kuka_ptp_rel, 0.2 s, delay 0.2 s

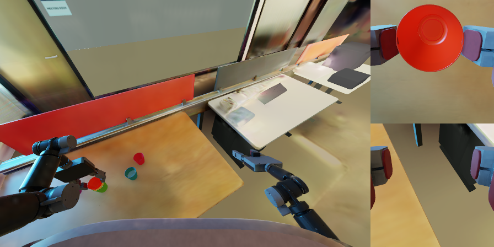R joints -108 92 -112 109 -27 -49 -156, 530 -398 206, 72 2 -69, 2 -100 -1, 105. L joints -116 -85 75 -64 2 90 -10, 360 581 113, 0 -1 -100, 41 -91 1, 61. Torso joints 283. Base. Camera 78 2 972, 69 0 -73, 0 -100 0

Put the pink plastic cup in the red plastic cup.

L: GRIP(106.0)
